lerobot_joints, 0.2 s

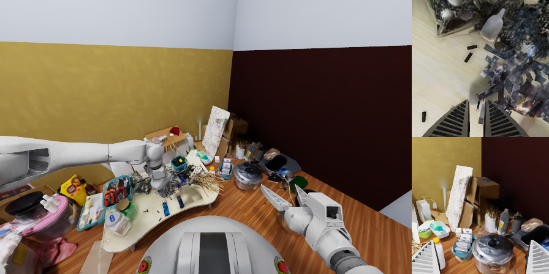R joints -128 4 8 -164 5 -16 6, 336 -262 271, 94 -1 -34, -1 -100 1, 119. L joints -28 60 108 -104 -173 -15 62, 456 259 34, 2 -1 -100, 85 -53 2, 21. Base. Camera 36 24 706, 84 0 -55, 0 -100 0
{"right_j1.pos": -128.0, "right_j2.pos": 3.9, "right_j3.pos": 8.2, "right_j4.pos": -163.9, "right_j5.pos": 4.9, "right_j6.pos": -15.8, "right_j7.pos": 5.8, "right_grip.pos": 99, "left_j1.pos": -27.6, "left_j2.pos": 60.3, "left_j3.pos": 108.2, "left_j4.pos": -104.2, "left_j5.pos": -172.7, "left_j6.pos": -14.5, "left_j7.pos": 61.8, "left_grip.pos": 17, "forward.pos": 0.0, "left.pos": 0.0, "turn_left.pos": 0.0}

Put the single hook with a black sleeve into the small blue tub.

{"right_j1.pos": -128.0, "right_j2.pos": 3.9, "right_j3.pos": 8.2, "right_j4.pos": -163.9, "right_j5.pos": 4.9, "right_j6.pos": -15.8, "right_j7.pos": 5.8, "right_grip.pos": 99, "left_j1.pos": -27.7, "left_j2.pos": 60.4, "left_j3.pos": 108.3, "left_j4.pos": -104.5, "left_j5.pos": -172.7, "left_j6.pos": -14.7, "left_j7.pos": 61.8, "left_grip.pos": 18, "forward.pos": 0.0, "left.pos": 0.0, "turn_left.pos": 0.0}
